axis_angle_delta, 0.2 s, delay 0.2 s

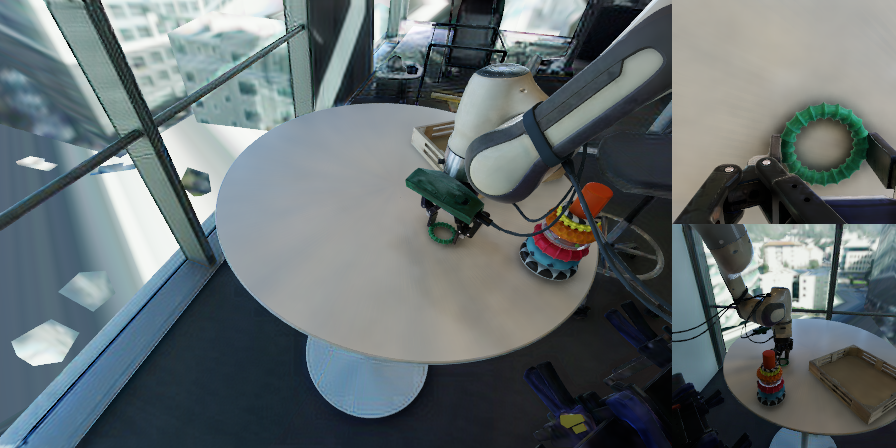R 595 63 10, 1 0 -100, 98 22 1, 64. Camera 283 505 537, 61 -33 -72, -48 -88 0

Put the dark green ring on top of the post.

position: -1.1 -0.9 6.5; rotation: 0.79 0.60 0.13 0.7; gripper: 2.4
